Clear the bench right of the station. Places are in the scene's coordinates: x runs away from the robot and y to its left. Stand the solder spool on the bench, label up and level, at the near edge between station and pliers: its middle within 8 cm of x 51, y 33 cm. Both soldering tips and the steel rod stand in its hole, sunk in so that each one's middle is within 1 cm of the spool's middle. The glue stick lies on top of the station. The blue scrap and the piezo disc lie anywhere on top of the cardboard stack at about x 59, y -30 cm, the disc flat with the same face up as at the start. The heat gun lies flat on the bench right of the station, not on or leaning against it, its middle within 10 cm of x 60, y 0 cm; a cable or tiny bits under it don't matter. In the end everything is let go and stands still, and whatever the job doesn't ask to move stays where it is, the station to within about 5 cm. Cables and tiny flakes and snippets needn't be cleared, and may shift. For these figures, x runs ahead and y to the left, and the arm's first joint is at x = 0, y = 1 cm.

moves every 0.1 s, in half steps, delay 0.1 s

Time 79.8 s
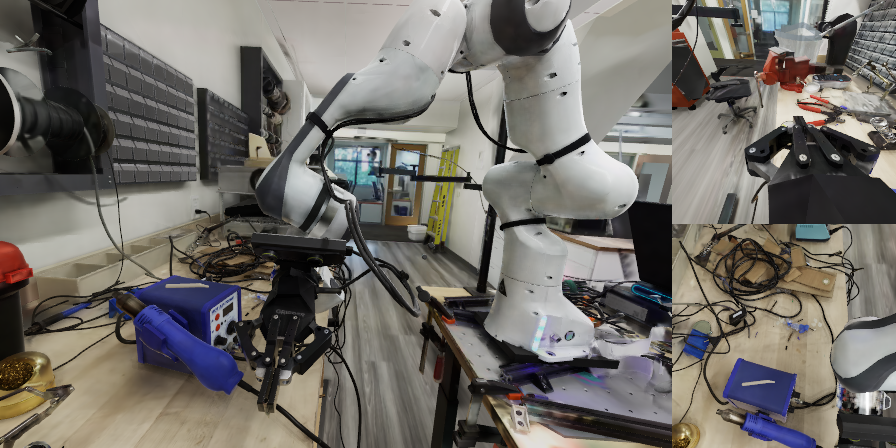C511 R485562311496537407400498504006e559440370

R506512476486504497495
R505512479490502497495
R503510481490502497495
R502510482492502497495
R500510483492502497495
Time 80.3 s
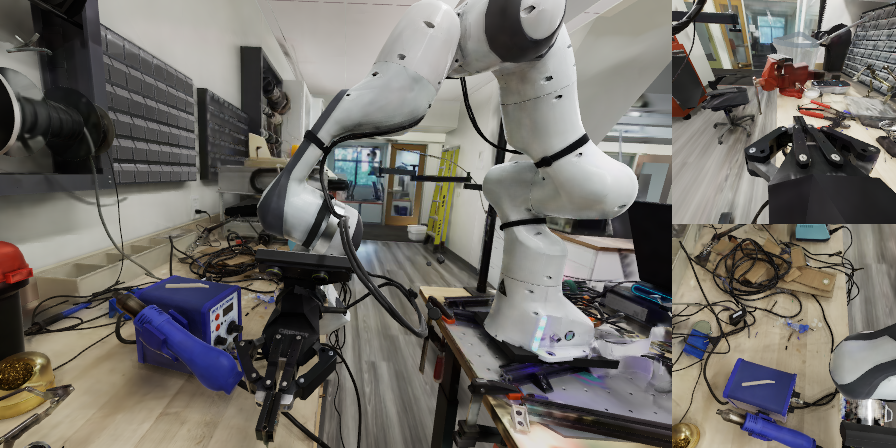C511 R487564306493530405400498506006e556443369

R500510483492502497495
R499510486494500496495
R498508490494500496495
R496504495
R495502498
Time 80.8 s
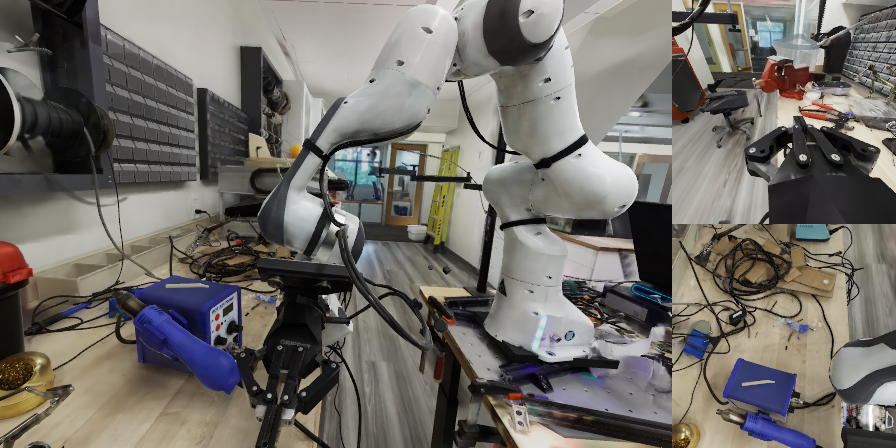C511 R487566303492527404400498507006e555445368

R495500498
R497500497
hold
hold
hold
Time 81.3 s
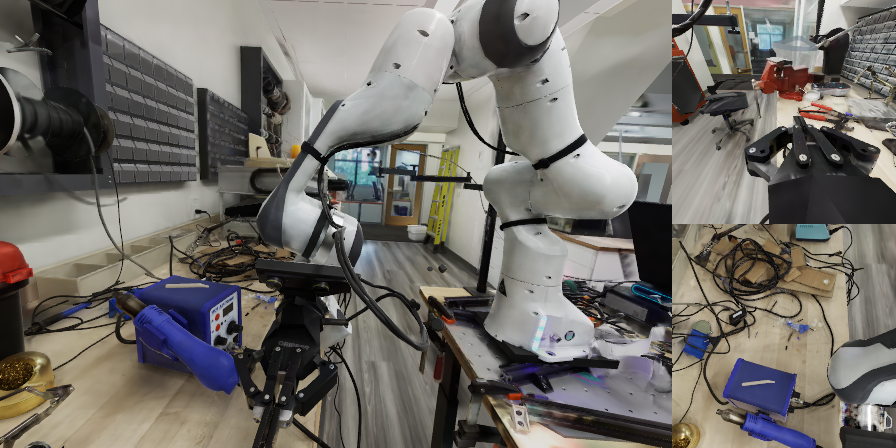C511 R487565303492526404400498508006e554445369

hold
hold
hold
hold
hold
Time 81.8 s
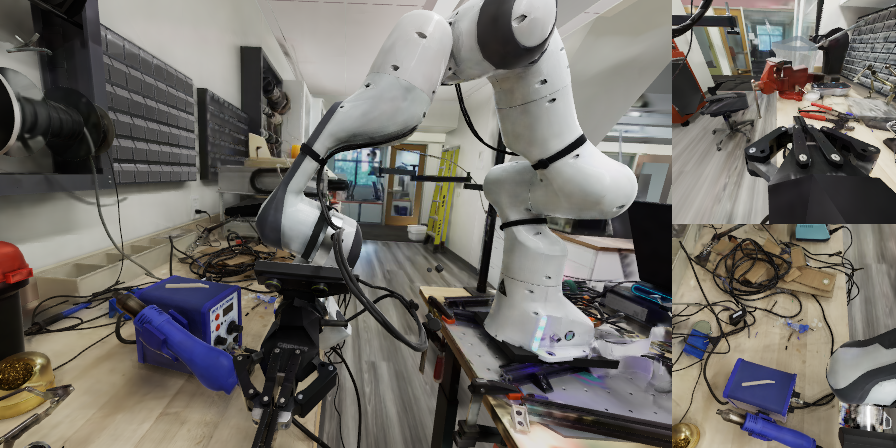C511 R486566303492526404400499508006e553446369

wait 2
R503506501
R503512503
R501518504
R501526504
R500528504
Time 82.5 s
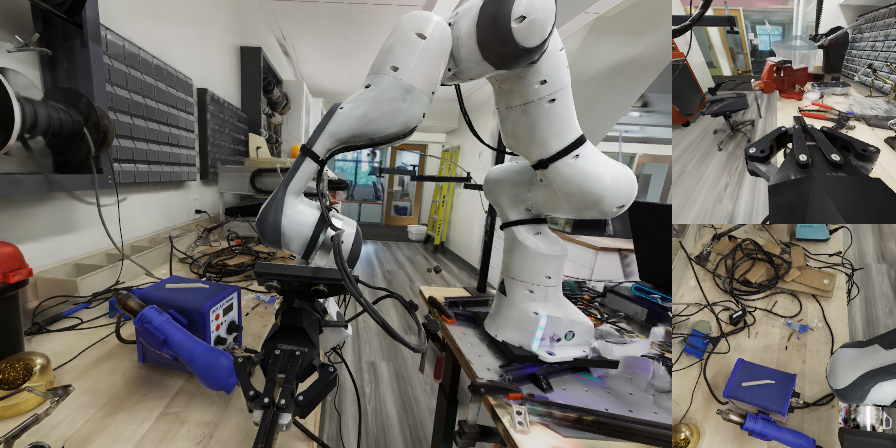C511 R487567303492526404400500508006e553446369

R500530504
R500526504
R497524503
R497520503
R496516501500500506495
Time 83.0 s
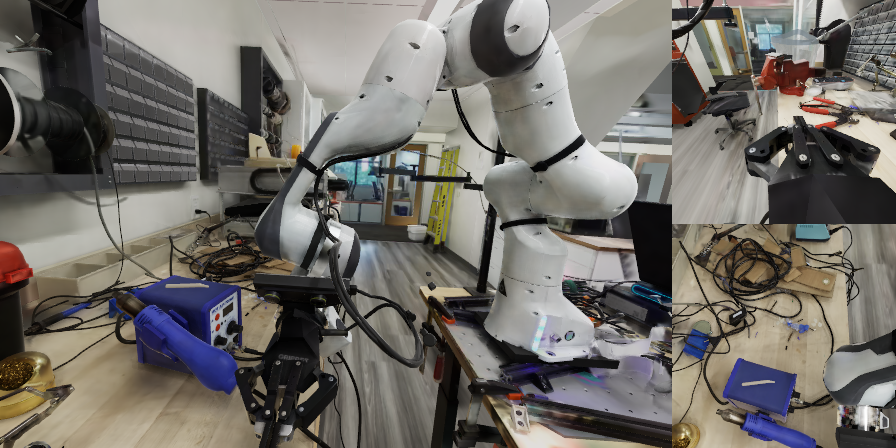C511 R487571303493527404400502508006e551449368

R498512501500500506514
R498506501500500506512
R498504501500500506512
R496504501500500506500
R496504501
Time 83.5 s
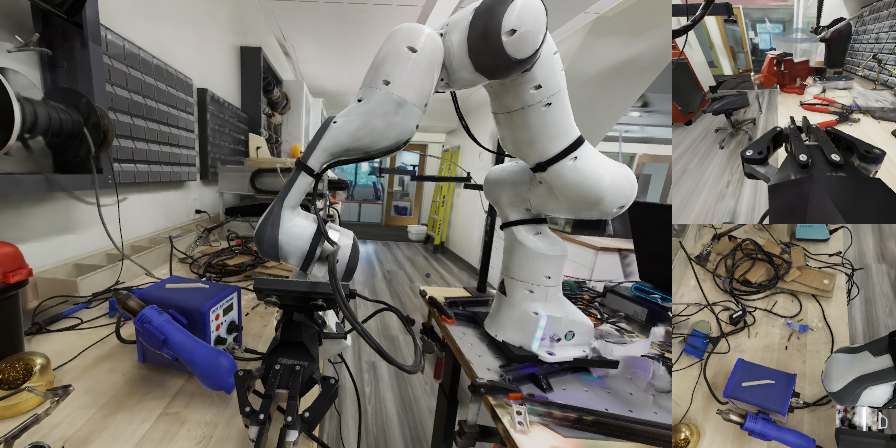C511 R487572303493527404400501507018e550450368

R498504501
hold
hold
hold
hold
